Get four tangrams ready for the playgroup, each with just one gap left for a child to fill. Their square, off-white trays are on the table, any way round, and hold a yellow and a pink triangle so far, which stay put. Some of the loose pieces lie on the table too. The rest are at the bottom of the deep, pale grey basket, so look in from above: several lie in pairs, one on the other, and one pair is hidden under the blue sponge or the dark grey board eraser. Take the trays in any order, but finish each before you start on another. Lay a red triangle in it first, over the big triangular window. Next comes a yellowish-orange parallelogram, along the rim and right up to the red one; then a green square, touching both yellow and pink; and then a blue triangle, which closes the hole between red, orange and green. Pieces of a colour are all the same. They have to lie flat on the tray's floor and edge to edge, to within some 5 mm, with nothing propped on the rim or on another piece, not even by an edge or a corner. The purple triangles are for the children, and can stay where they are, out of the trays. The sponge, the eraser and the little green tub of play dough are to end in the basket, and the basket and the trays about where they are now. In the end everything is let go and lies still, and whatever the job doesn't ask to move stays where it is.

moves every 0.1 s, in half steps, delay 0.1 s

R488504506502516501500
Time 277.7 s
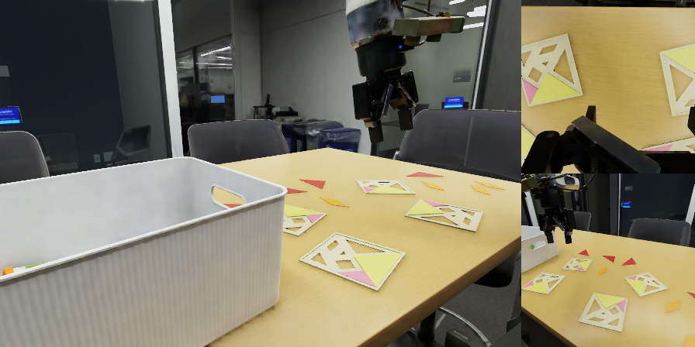C515 R560526388522597494420514441088e619420306

R474510511500534503500
R454518521502548504500
R436522532501554506500
R424526540502558507500
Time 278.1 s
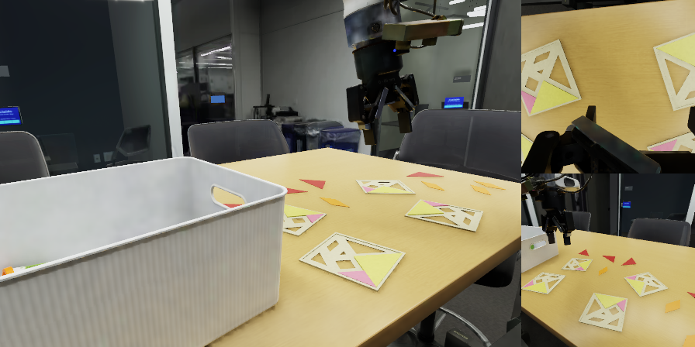C515 R557527389520598492413514454088e618421308

R417526543501560506500
R416528544502560504500
R416526544502560504500
R415526546504560505500
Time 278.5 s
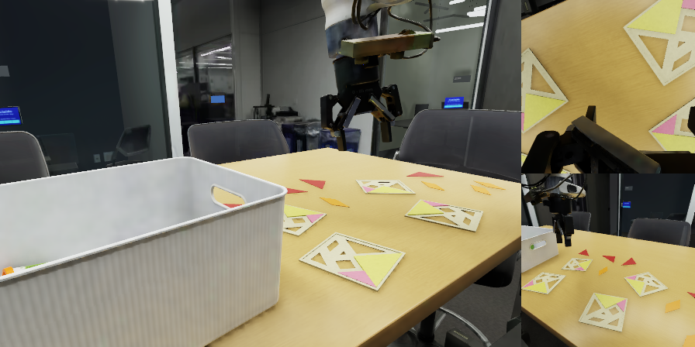C515 R549531392515598489404513477088e613421316

R416526544504560505500
R416526544504560505500
R417526543502560504500
R417526543502560504500
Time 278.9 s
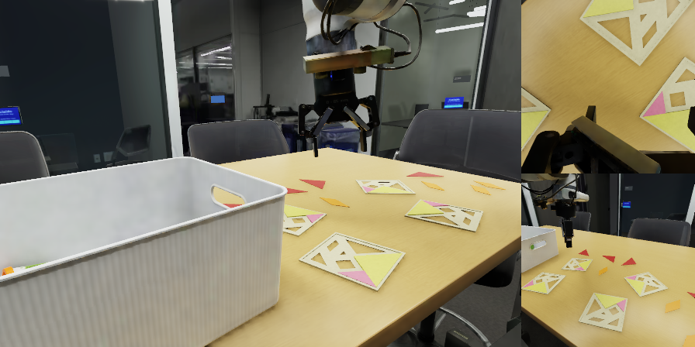C515 R537536398510599489401511509088e607424325

R416526542502560504500
R414528540504560505500
R413528539504560505500
R413528539503560502500
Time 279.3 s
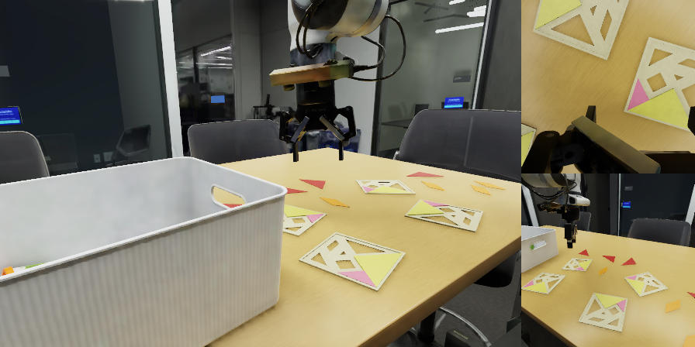C515 R527541403505599489408509537088e602427333

R412528536503560502500
R413530539503560502500
R416530542504558501500
R419532544506558499500
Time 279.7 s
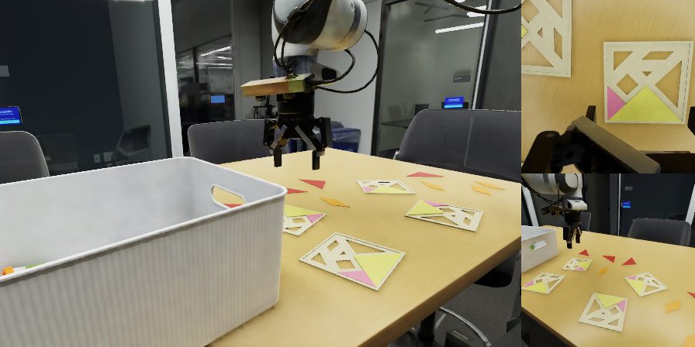C515 R518545407501599490420507559088e597430338

R419532547506558499500
R421534548507558498500
R423534549507558498500
R424536550508558496500
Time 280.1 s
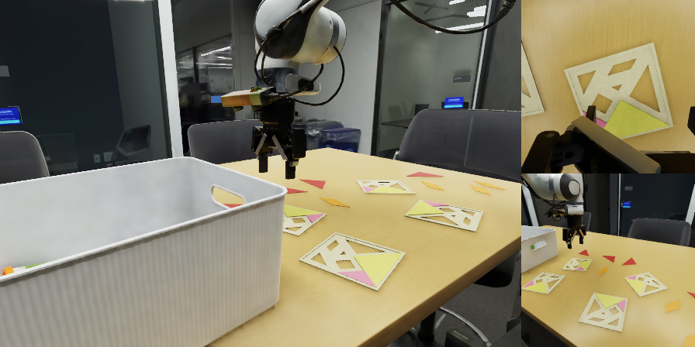C515 R506550411498600492443505582088e590436345

R424536550508558496500
R424538550508558493500
R424538550508558493500
R424540550508558493500
